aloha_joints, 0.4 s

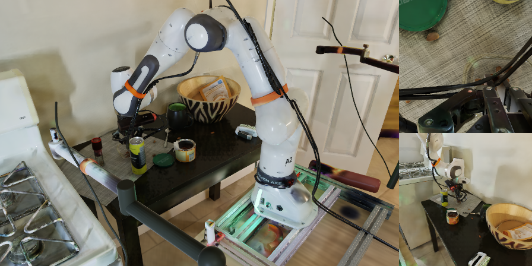R joints 12 32 1 -113 -1 146 31, 598 138 43, 0 0 -100, 32 95 0, 12. Camera -426 849 859, 57 -63 -52, -74 -67 0
[0.210, 0.564, 0.015, -1.970, -0.015, 2.543, 0.549, 0.14]

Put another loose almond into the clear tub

[0.210, 0.564, 0.015, -1.970, -0.015, 2.543, 0.549, 0.28]
